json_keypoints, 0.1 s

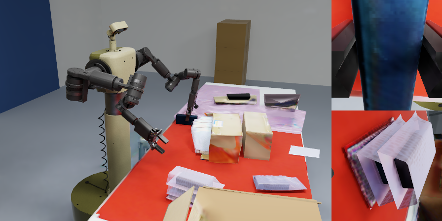R 445 -306 161, 87 -22 -45, 36 -34 87, 76. L 361 401 53, -18 -1 -98, 8 -100 0, 34. Camera 949 -1675 896, -32 88 -34, 94 34 0
{"right": {"points": [341.2, -278.9, 214.9, 428.0, -289.3, 119.7, 462.3, -322.2, 202.8]}, "left": {"points": [381.8, 402.4, 170.6, 362.8, 373.8, 52.5, 358.3, 427.5, 52.6]}}

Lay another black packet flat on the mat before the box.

{"right": {"points": [328.4, -220.1, 235.2, 399.5, -226.9, 127.1, 441.5, -273.7, 201.8]}, "left": {"points": [381.2, 402.7, 202.6, 361.7, 390.6, 84.4, 360.0, 410.5, 84.3]}}
